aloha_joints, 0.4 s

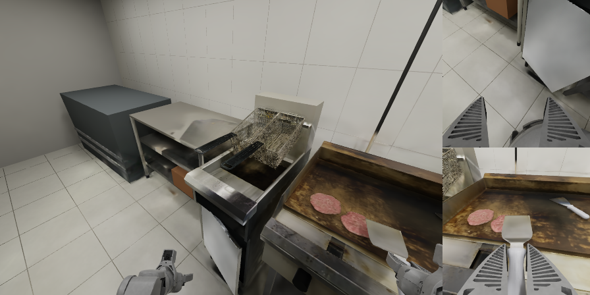R joints -123 -25 33 -157 65 -24 -48, 312 -465 121, 68 -42 -60, -52 -85 0, 38. L joints 68 -1 1 -101 1 55 0, 428 218 -224, 47 -1 -88, -1 -100 0, 119. Base. Camera 47 25 637, 86 1 -50, 1 -100 0
[1.178, -0.012, 0.018, -1.765, 0.015, 0.965, 0.004, 0.99, -2.151, -0.433, 0.577, -2.745, 1.134, -0.412, -0.835, 0.32, 0.000, 0.000, 0.000]

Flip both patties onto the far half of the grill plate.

[1.178, -0.012, 0.018, -1.765, 0.015, 0.965, 0.004, 0.99, -2.151, -0.434, 0.577, -2.745, 1.134, -0.412, -0.836, 0.00, 0.008, 0.018, 0.005]
